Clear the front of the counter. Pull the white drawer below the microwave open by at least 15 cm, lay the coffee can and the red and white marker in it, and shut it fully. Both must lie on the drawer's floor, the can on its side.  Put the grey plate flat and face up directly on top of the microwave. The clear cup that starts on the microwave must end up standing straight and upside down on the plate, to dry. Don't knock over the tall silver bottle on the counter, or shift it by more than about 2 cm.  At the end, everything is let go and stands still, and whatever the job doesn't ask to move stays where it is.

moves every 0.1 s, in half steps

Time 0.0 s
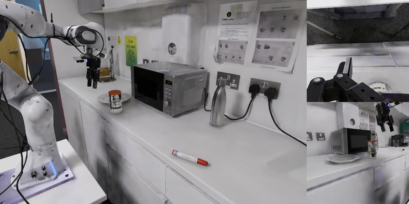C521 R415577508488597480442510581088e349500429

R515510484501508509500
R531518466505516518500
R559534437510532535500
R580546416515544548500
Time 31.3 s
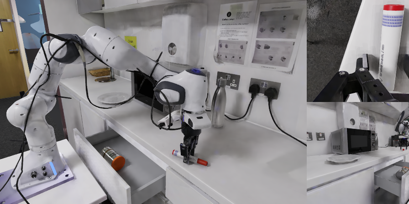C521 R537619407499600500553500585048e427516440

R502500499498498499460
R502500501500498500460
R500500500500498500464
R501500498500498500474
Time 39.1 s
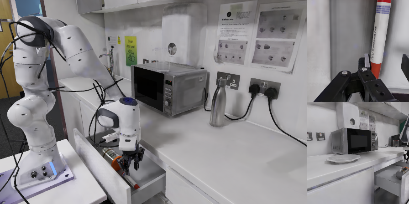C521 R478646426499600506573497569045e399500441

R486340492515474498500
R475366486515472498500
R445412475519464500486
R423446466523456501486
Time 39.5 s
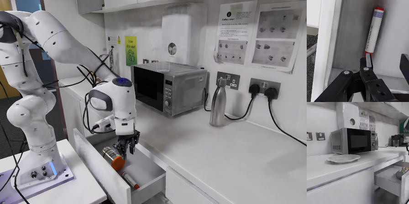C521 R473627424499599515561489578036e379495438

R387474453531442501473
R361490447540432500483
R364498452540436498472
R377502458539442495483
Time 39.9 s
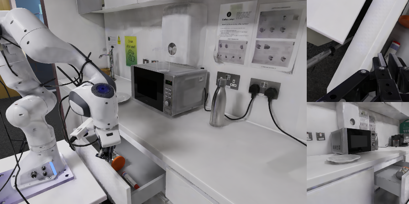C521 R453625415490594532534473590007e369496434

R412524473528456496489
R441546482520466498500
R470574489509478499500
R490596493504488501500
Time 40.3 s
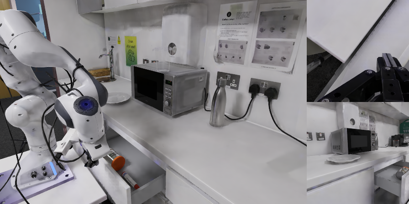C521 R442630414487590541518461590000e369496432

R514590496500492500500
R526578497496494501500
R535554500494494498500
R543534503495494496500
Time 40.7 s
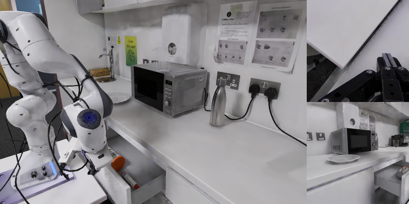C521 R443639416487590542514459590000e379496432

R549520504495494494500
R551514505496494493500
R555512511497490489500
R559514514498486487500
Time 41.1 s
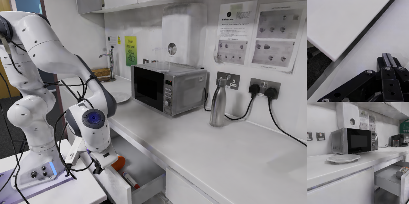C521 R447640419489589543508457590000e382496433

R579514530502476473500
R597512546505466462500
R612512557508458452500
R617510563509454450500
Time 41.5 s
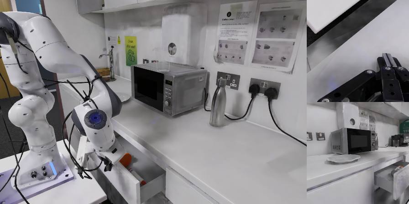C521 R456640426498588548485453587000e385496434

R618510565508452448500
R618510565508450448500
R610512559506456454500
R601512552503462461500
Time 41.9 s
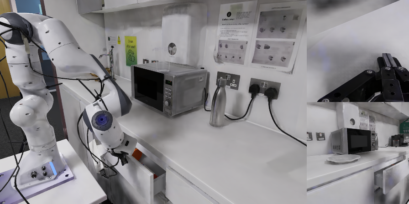C521 R469640436509583554453456576000e392498437

R589514544501476475500
R581514537500486487500
R568512529499494496500
R561512525
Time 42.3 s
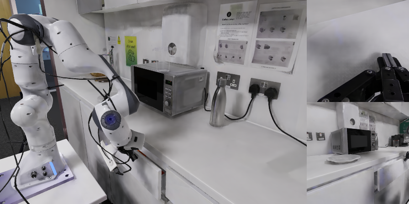C521 R477640442511582556443459571000e397499439

R555512519
R553512518
R551512518
R552514520
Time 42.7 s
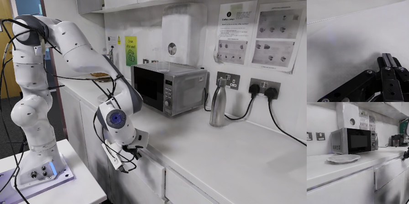C521 R481640445511582556442459571000e400500441

R552514520
R554514521
R554514521
R554512523
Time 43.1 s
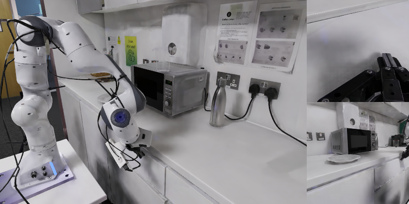C521 R484640447512582556441460570000e402500442

R545512516
R538512512
R500500500500500500500
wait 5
R480494490
R460486479
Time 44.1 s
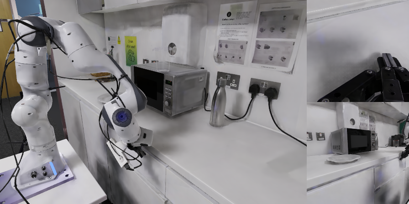C521 R484640448511582557441459570000e401500442

R439468488505500506514
R424450496510498509500
R416424529518498518511
R414406557524500524500
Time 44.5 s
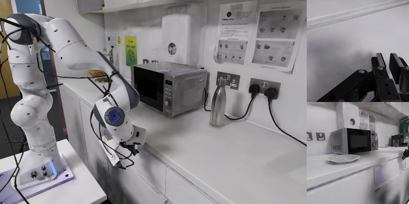C521 R475633449506578562442452566014e392498439

R413394580529500530510
R411388592530500532510
R414394603527500535518
R419402613525498535511
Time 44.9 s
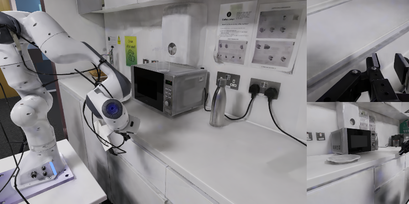C521 R463617464495566575449434555031e378496436

R433418630519496535509
R446434642515494534500
R467452657510494530500
R483468666508494528500
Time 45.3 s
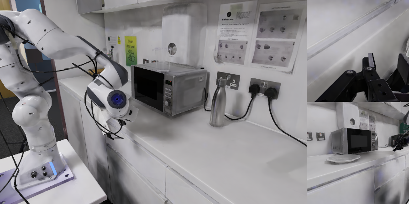C521 R455606485483556581457422545036e372495436

R490484669504494528500
R495492668502494528500
R499504667499496529500
R501514668499498529500
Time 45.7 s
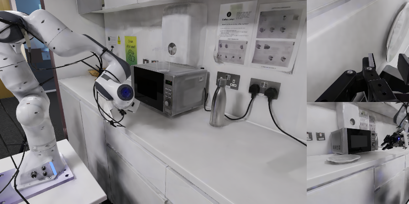C521 R451601510473550583464415539036e375495439

R498526665497500530500
R494534663495502530500
R493538646494502527500
R493538632492504525500
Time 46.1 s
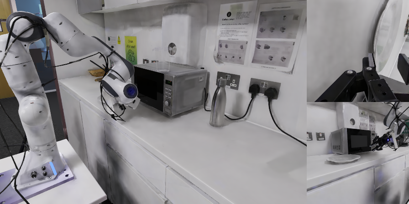C521 R446602533466544583474411537036e383496446

R501536601492504520500
R508532578491506516500
R515528548492506512500
R518524531491506508500
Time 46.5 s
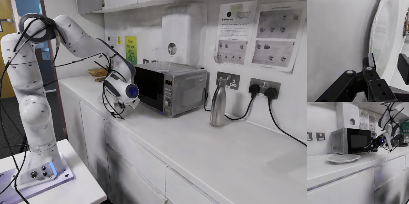C521 R444604543463542583479409537036e387497451

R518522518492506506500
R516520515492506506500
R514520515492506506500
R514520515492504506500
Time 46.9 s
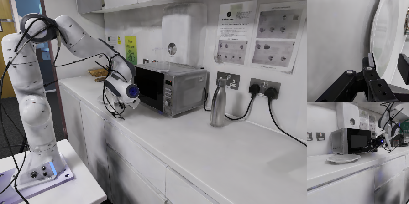C521 R445604543464543583481410538036e388497452

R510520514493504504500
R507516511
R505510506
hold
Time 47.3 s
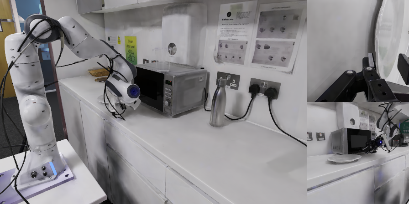C521 R446607545464544582483410541036e390497453

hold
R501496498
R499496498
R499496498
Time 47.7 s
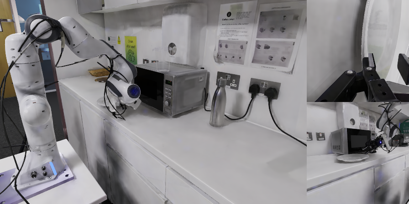C521 R447607545464544582483410541036e390498454

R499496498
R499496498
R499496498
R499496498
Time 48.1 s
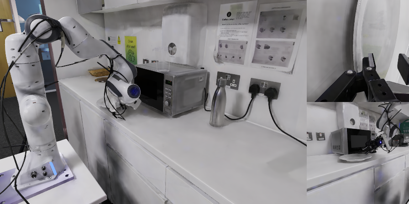C521 R447607545464544582483410541036e390497453

R499496498
R504486480
R509476465
R510480440
R506488420
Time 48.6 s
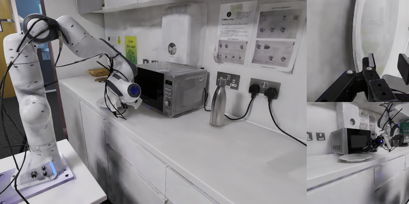C521 R450605542466545583482411541036e389497452

R497496407
R491502405501494502500
R484510424503492503500
R479516445504492501500
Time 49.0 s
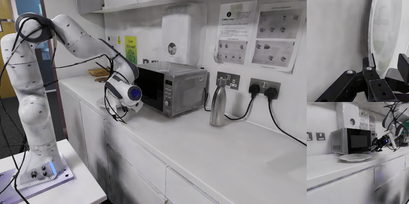C521 R452605530467545583484411542036e388497449

R470528481502490499500
R465538506502490499500
R463540524502490499500
R466542536502492501500
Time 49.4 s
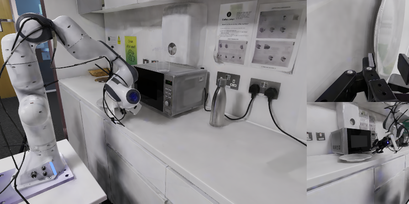C521 R448608530465544583484410541036e388497449

R473538542
R477534541
R479528540
R482524538
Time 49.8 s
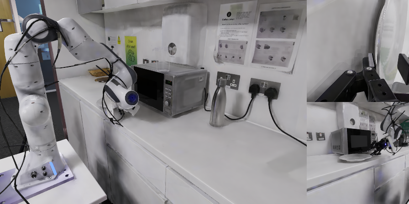C521 R445611536464544582484410541036e390497452

R483522535
R486522533
R489520522
R493518515
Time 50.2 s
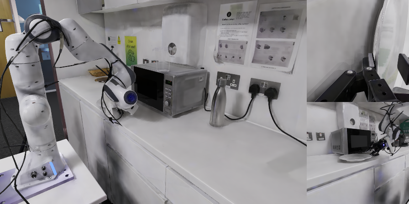C521 R443612540464544582484410541036e390498453

R498516508
R501514504
R501514504
R501514504
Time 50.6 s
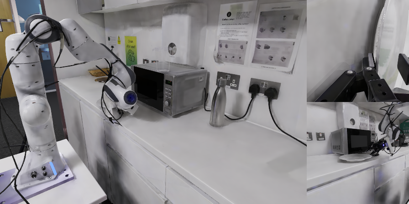C521 R443613541464544582484410540036e391498453

R501512504
R501510504
R499508502
R499508502
